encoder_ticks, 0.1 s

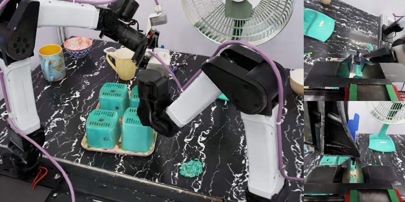R joints 67 106 47 57 56 5, 305 44 164, 98 18 -1, 18 -98 -6, 15. L joints -23 96 75 -26 53 25, 319 34 197, 6 -90 -44, -95 -18 24, 26. Camera -475 -183 714, 76 23 -61, 30 -95 0
2806,3253,2587,2697,2687,2101,15,1782,3137,2897,1747,2656,2338,26

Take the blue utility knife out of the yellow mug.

2805,3254,2586,2698,2687,2101,0,1792,3102,2802,1921,2700,2265,27
